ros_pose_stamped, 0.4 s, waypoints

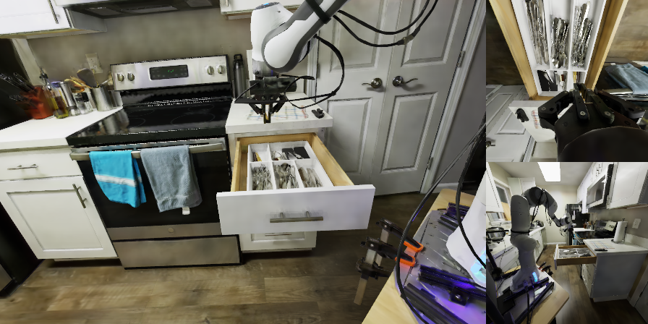R 624 6 79, 20 -18 -96, 66 75 0, 13. Camera 59 607 321, 69 -58 -44, -67 -74 -7
pose: {position: {x: 0.6238, y: 0.0064, z: 0.0785}, orientation: {x: 0.349, y: 0.927, z: -0.050, w: 0.128}}
gripper: {position: 0.0125}

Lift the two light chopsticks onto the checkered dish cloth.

pose: {position: {x: 0.7360, y: -0.0916, z: 0.0637}, orientation: {x: 0.342, y: 0.931, z: -0.046, w: 0.121}}
gripper: {position: 0.0000}
